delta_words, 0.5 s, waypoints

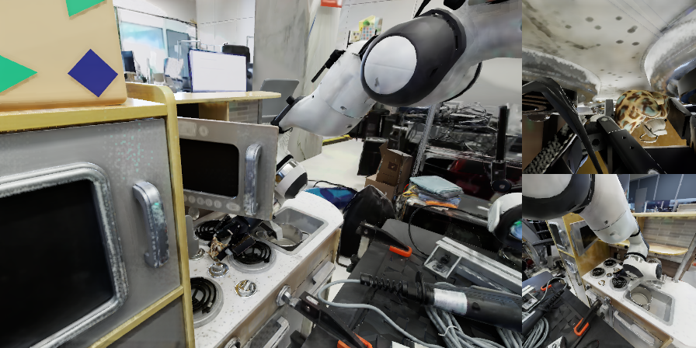R -105 457 582, -68 56 -47, 56 -1 -83, 53. Camera 473, 2 36 93, 100 -4 0

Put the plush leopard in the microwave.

R right 1 up 1 tipaway 0 close 49
